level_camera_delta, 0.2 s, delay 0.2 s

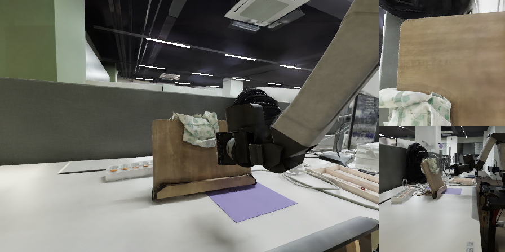R 97 110 488, 14 15 98, 9 98 -17, 37. Camera 292, 0 10 100, 100 -5 0

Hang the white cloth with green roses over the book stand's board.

R511486467502500502499
